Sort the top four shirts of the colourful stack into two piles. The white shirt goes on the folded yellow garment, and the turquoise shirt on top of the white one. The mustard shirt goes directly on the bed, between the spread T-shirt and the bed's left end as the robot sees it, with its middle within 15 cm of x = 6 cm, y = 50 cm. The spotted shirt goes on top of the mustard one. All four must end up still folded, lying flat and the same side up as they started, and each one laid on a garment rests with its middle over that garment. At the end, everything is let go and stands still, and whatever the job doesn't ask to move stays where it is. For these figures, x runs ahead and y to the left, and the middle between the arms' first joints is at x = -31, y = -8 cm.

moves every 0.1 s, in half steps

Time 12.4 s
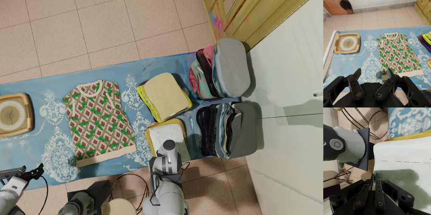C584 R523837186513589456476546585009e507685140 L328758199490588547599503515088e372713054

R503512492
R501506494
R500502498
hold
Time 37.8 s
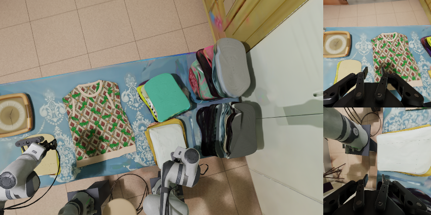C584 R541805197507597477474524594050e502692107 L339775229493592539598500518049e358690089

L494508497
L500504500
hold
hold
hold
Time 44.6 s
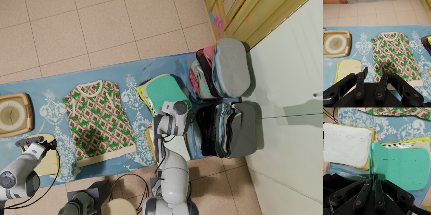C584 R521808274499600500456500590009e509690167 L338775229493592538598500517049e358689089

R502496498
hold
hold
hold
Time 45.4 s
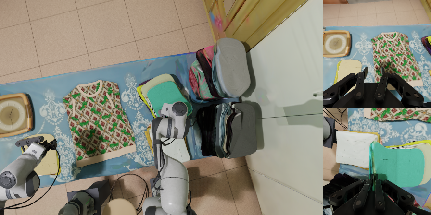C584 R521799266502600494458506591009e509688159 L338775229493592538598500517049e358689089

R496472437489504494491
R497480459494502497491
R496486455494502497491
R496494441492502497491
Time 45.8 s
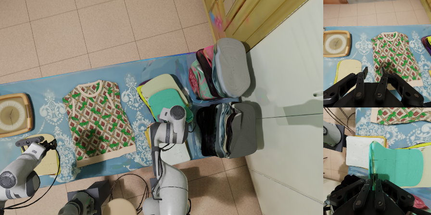C584 R521796257504599489460512591009e508686153 L338775229493592538598500517049e358689089

R494490425492502497491
R495488449
R498498451496500497491
R498506441492502497491
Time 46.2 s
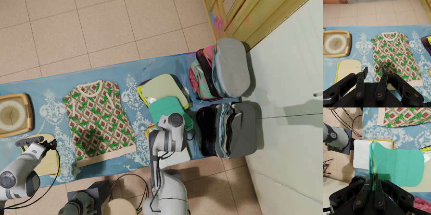C584 R520795243506598483462518591009e508686142 L338775229493592538598500517049e358689089

R494504425492502497491
R495498449
R498506451494502497491
R499516443491502495491
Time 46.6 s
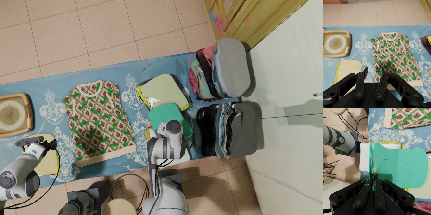C584 R519795233507598479463522590009e507686134 L338775229493592538598500517049e358689089

R499518429491502495491
R498508451
R502514454494502497491
R505526448490502497491
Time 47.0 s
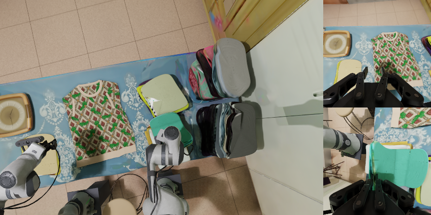C584 R520799219509596472465529589009e507686127 L338775229493592538598500517049e358689089

R503536434488504496491
R502522458
R505524462496500497491
R506534454495502495491
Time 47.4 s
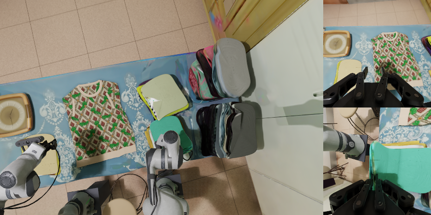C584 R520805209511594467468535588009e506687124 L338775229493592538598500517049e358689089

R508546439491502495491
R505530462
R506530467496502497491
R509540461494504497491
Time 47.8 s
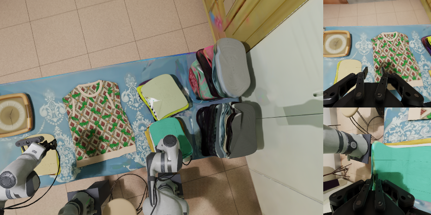C584 R522812199513592462470540587009e506687123 L338775229493592538598500517049e358689089

R511556447492502497491
R508538469
R508536473496502497491
R510540467494502497491
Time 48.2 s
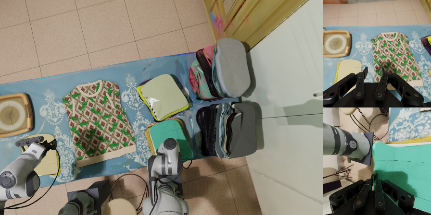C584 R523821191514590458472544585009e505687125 L338775229493592538598500517049e358689089

R511552461492502497491
R510542471
R506520487
R506516489498500500491
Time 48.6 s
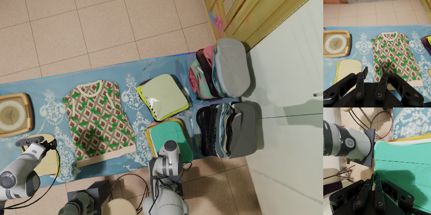C584 R525828186514588455473547584009e506686130 L338775229493592538598500517049e358689089

R506518487496500499491
R506524485496502499491
R504520488
R503514490498500498491
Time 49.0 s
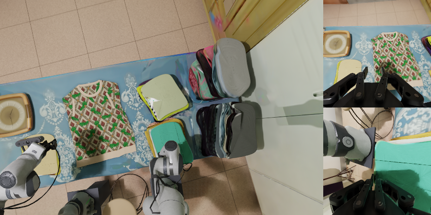C584 R526832184514587453474549583009e506686133 L338775229493592538598500517049e358689089

R503512490
R503514490
R503514490498502500491
R503512490
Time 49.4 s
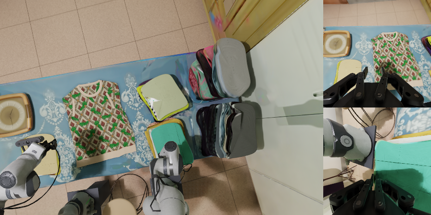C584 R526834182515586452475550583009e506686135 L338775229493592538598500517049e358689089

R503508496
hold
hold
hold
hold
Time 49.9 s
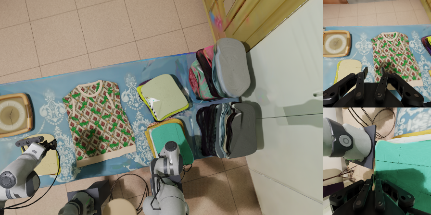C584 R527834182515586452475550583009e506686136 L338775229493592538598500517049e358689089

R500500500500500500540
R500500500500500500540
R500498500500500500539
R498498500500500500530
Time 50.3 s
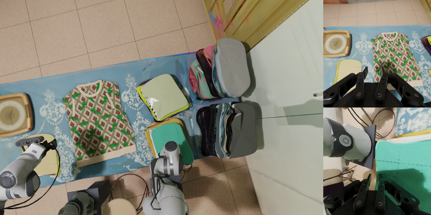C584 R527834182515586452475550583032e506686136 L338775229493592538598500517049e358689089

R498494500500500500522
R498492500500500500513
R500468502506500503505
R500446502511500506500
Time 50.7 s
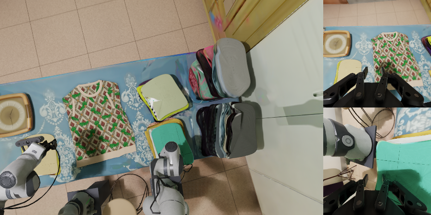C584 R527830183515588454475548584050e505687129 L338775229493592538598500517049e358689089

R517418510521500507500
R530412518523500507500
R548416533521500509500
R555426540517500508500
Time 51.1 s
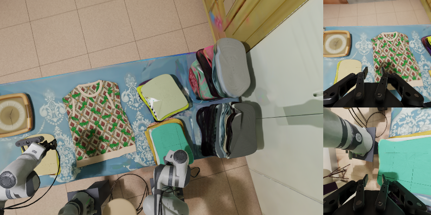C584 R534813188510595470473532591050e502694105 L338775229493592538598500517049e358689089

R555442542515500506500
R546452532512500504500
R522476515506500503500
R506494503
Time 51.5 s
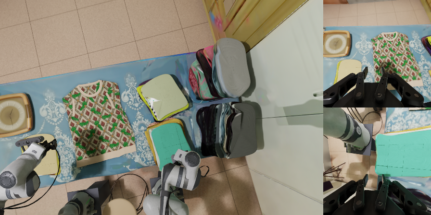C584 R542805194507597477472524593050e501694103 L338775229493592538598500517049e358689089

R496504499
hold
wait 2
L501500504e499500504
L508496515e496496516
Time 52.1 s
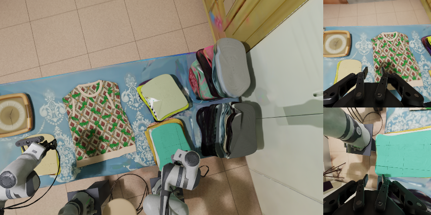C584 R542805194507597477472524593050e501694104 L338775229493592538598500517049e358689089

L518490535500498502500e494490533
L531484555498498502500e491486553
L541484570496496503500e493484572
L551484583496496503500e495484586
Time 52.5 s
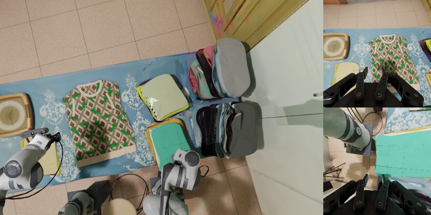C584 R542805194507597477472524593050e501694104 L346773241491593536598502519049e357687102

L568486594497496506500e497490596
L585492602497494504500e502496607
L601498608499494504500e511504616
L614506612499494504500e520514624
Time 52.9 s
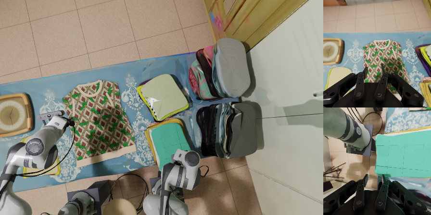C584 R542805194507597477472524593050e501694104 L366772263488593535598504522049e359687124

L633516610501494504500e528524627
L647526606502492502500e537538628
L659538598504490501500e548550625
L666548587504490501500e557562617
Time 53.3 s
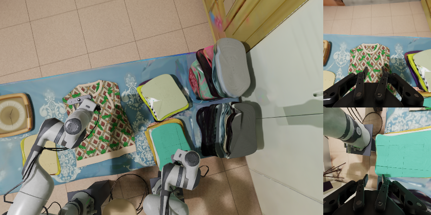C584 R542805194507597477472524593050e501694104 L399780283486592536596504527049e367695150

L668556573504490499500e562574607
L668564559504488497500e568584596
L666572544507486495500e572592582
L657576531507486495500e571596570
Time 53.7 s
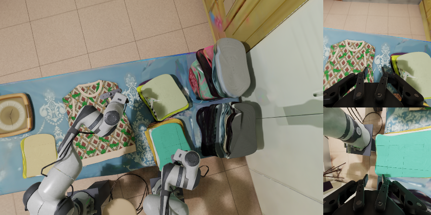C584 R542805194507597477472524593050e501694104 L435796293487592538594499535049e381712169

L645578517507484495500e571600556
L630578509505484495500e567600543
L617576499505484495500e563598530
L600572495505484495500e556592520
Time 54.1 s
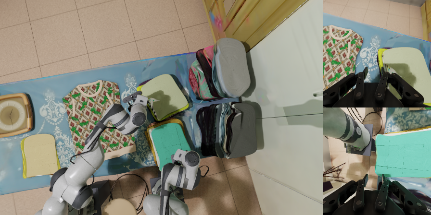C584 R542805194507597477472524593050e501694104 L460812294487592538589494544049e393731177

L580564490505486495500e547580510
L564554488505488495500e538568505
L548542490504490497500e528554502
L533528494504492499500e522542499
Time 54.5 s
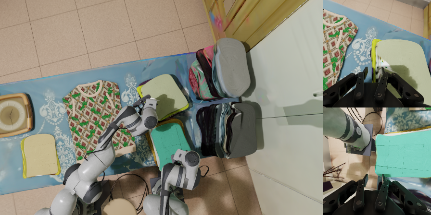C584 R542805194507597477472524593050e501694104 L475826291487591539584489553049e402745179

L519514496502494500500e514526498
L506502501e506510499
L502496502
L502496502
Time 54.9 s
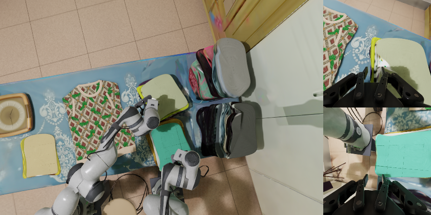C584 R542805194507597477472524593050e501694104 L476827290487591539583489555049e403749179

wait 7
L502504500
L506510503
L508514503502500500500
L507514505e504514501
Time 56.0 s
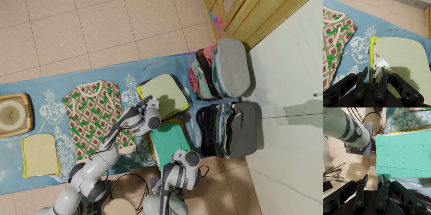C584 R542805194507597477472524593050e501694104 L478829291486591540583489554049e405752178

L506510503
L505510505
L504508503
L502508502e500500502
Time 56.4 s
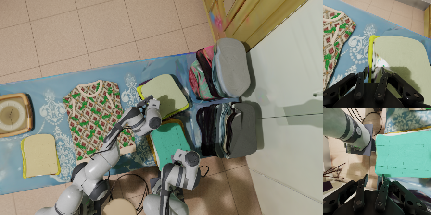C584 R542805194507597477472524593050e501694104 L478831291486590540583488554049e406756178

L500508500e496494501
L500510500e496494503
L502512500e496496503
L502512500e496496503
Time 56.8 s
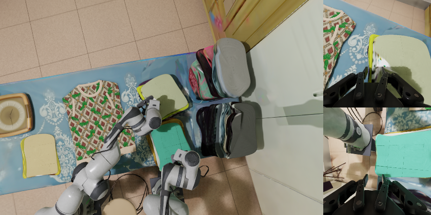C584 R542805194507597477472524593050e501694104 L478833291486590540583489554049e406757178

L502512500e496496503
L502512500e496496503
L502512500e496496503
L500514500e496498503
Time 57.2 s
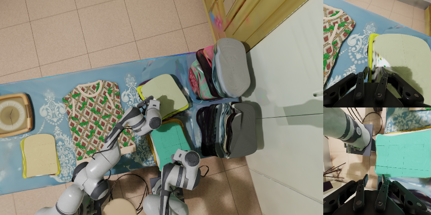C584 R542805194507597477472524593050e501694104 L478835291486590540583489554049e406758178

L500518500e496498503
L500500500
L500500500
hold
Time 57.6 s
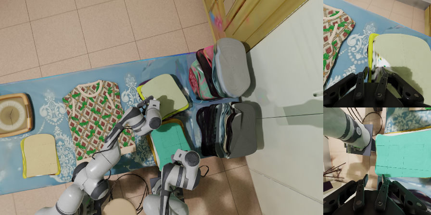C584 R542805194507597477472524593050e501694104 L478835292486590541583488554049e406758178

hold
L500496498
L500488498
L500490498500500500460
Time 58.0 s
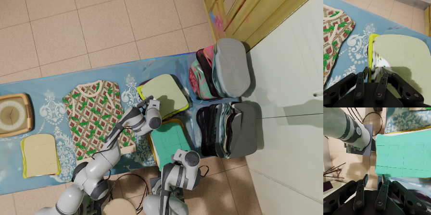C584 R542805194507597477472524593050e501694104 L478834292486590541583488554048e406757178

L498496498500500500460
L500502498500500500460
L500500500500500500464
L498498500500500500474
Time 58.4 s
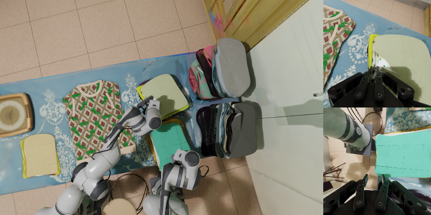C584 R542805194507597477472524593050e501694104 L478833291486590541583488554013e406757178

L498498500500500500483
L500500500500500500491
L500500500500500500491
L502462502500500500491
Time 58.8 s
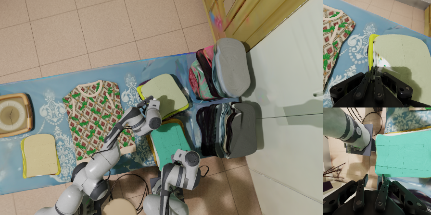C584 R542805194507597477472524593050e501694104 L478833292486590541583488554010e406756178

L504422503
L504388501
L504388497
L502442498
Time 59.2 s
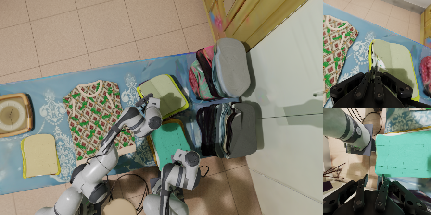C584 R542805194507597477472524593050e501694104 L479814292486590541583488554010e407752177

L502488498e510522497
L502514500e506520501
L502504502e506514499
L500492500e509508495
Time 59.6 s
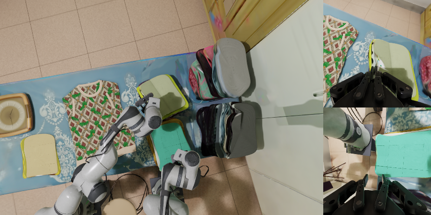C584 R542805194507597477472524593050e501694104 L479812292486590541583488554009e407754177

L502496498e509508493
Le509508495
hold
hold
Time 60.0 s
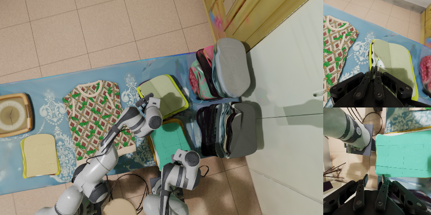C584 R542805194507597477472524593050e501694104 L479812292486590541583489554009e407754177

hold
hold
L487476492
L474450486500504502491
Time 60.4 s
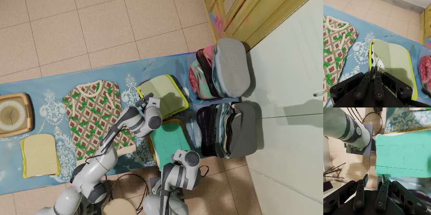C584 R542805194507597477472524593050e501694104 L479811292487590541583488554009e406752177

L451416473497506504491
L442406468498506502491
L437414459496506501491
L431420457496506501491
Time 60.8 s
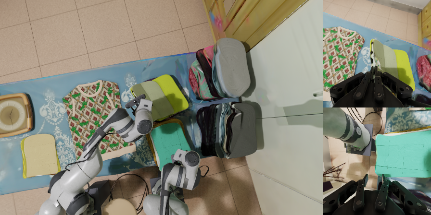C584 R542805194507597477472524593050e501694104 L467790285487591540586491550009e392723172

L425428456496508501491
L420434451498508500491
L423456456498506500491
L435470461498504500491
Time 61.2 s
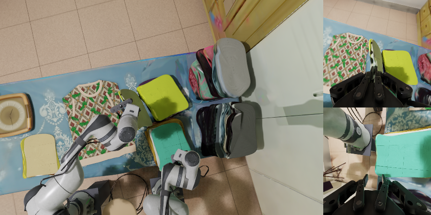C584 R542805194507597477472524593050e501694104 L451776277488591540589492545009e379705162

L444480464496504501491
L461486477
L455484474500502500491
L448490469498504500491
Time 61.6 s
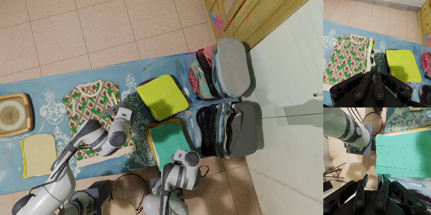C584 R542805194507597477472524593050e501694104 L444773272488591539590494543009e374699156

L433488461498504500491
L453486474
L457496472498502500491
L448504467498504500491
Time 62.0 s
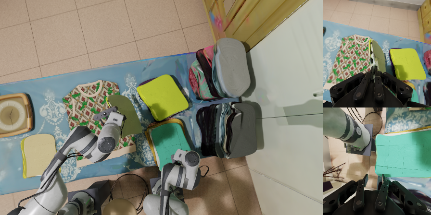C584 R542805194507597477472524593050e501694104 L432771265488592539592495540009e370693145

L426498462498504498491
L447496471
L457502472498502500491
L449508471
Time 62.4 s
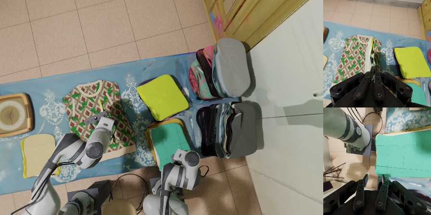C584 R542805194507597477472524593050e501694104 L423771260489592538593495537009e367689136

L430504463498502500491
L449498471
L457500472500502498491
L447506471500504500491
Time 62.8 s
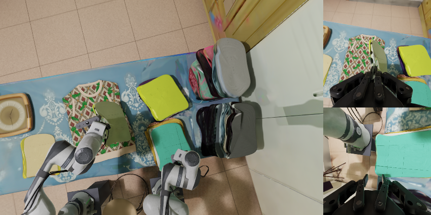C584 R542805194507597477472524593050e501694104 L413771254489592538594496535009e366687126

L426504462
L451500471498500498491
L457502474498502498491
L447504473498504498491
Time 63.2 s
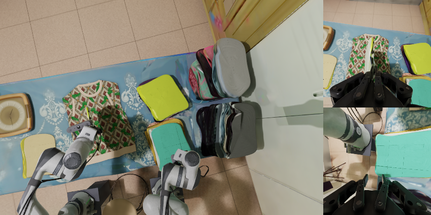C584 R542805194507597477472524593050e501694104 L400772248490592537595497532009e364686115

L431502461
L454500470500502498491
L459502472
L449504471498502500491
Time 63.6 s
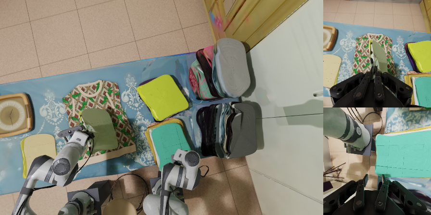C584 R542805194507597477472524593050e501694104 L389773242490592537595498530009e362686106

L430502463498504500491
L454500470
L459502472
L449504471500502498491
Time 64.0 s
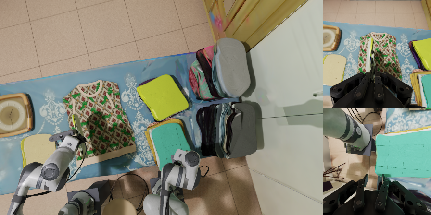C584 R542805194507597477472524593050e501694104 L379773236490593536596499528009e360687098

L433502461500504498491
L456502470
L461504473498502498491
L451506473
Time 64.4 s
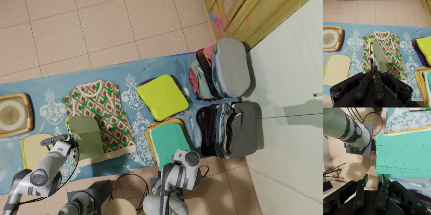C584 R542805194507597477472524593050e501694104 L368774230491593536597500526009e358689091

L430508463498502498491
L451504471
L457508474500502500491
L449510475500504500491
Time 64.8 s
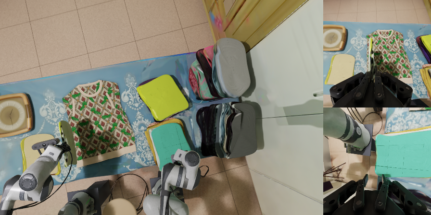C584 R542805194507597477472524593050e501694104 L357775224491593535597500523009e356691084

L432514465500504498491
L453508474
L458512478500502500491
L451514477
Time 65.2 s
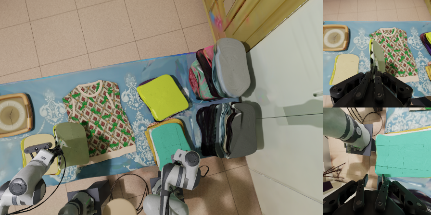C584 R542805194507597477472524593050e501694104 L347778219492593535598501520009e354693079

L432520469498502498491
L453512476
L458516480
L451520477
